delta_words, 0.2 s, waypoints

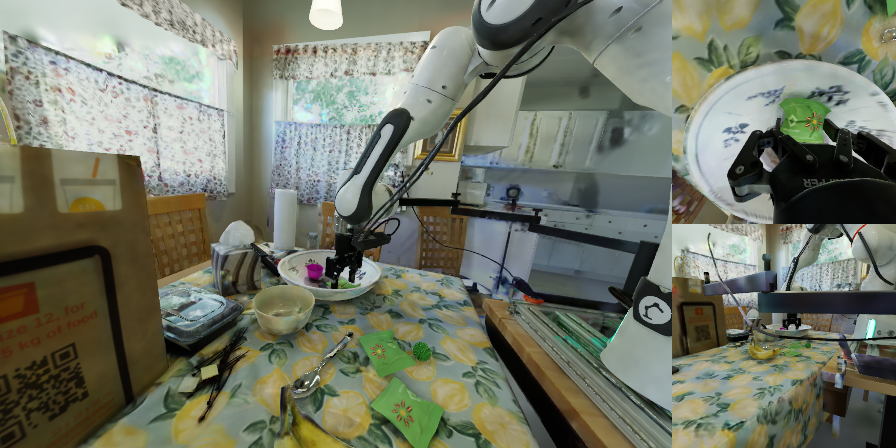R 48 332 668, 0 100 0, -69 0 -73, 76. Camera 370, 2 21 98, 100 -8 0

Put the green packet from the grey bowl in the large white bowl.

R left 3 down 2 away 3 tipaway 0 close 8
